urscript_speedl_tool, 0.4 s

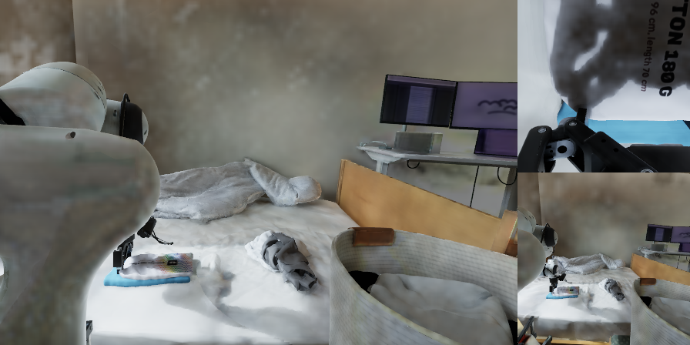R -474 548 867, -1 100 0, 19 0 -98, 88. Camera 562, 1 18 98, 100 -6 0

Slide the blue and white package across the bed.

speedl(in_tool([0.025, 0.000, -0.003, 0.00, 0.00, 0.00]), a=5)
rq_move(1)
